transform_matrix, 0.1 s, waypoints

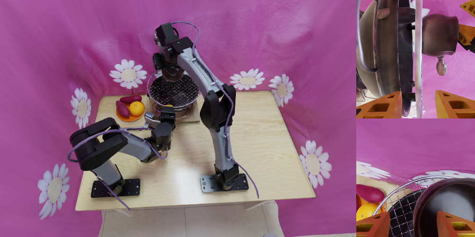R 480 19 267, 58 28 -76, 34 -94 -8, 40. L 290 -6 173, 99 -15 -4, 4 -1 100, 26. Camera -199 -13 848, 54 -4 -84, -5 -100 1
right matrix: 0.736 0.340 0.585 0.480 0.211 -0.937 0.280 0.019 0.643 -0.083 -0.761 0.267; gripper: 0.040
left matrix: 0.149 0.042 0.988 0.290 0.989 -0.009 -0.148 -0.006 0.003 0.999 -0.043 0.173; gripper: 0.026

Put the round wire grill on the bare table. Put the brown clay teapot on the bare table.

right matrix: 0.752 0.340 0.564 0.480 0.216 -0.937 0.276 0.018 0.622 -0.086 -0.778 0.255; gripper: 0.039
left matrix: 0.168 0.043 0.985 0.295 0.986 -0.023 -0.167 -0.011 0.016 0.999 -0.046 0.175; gripper: 0.025
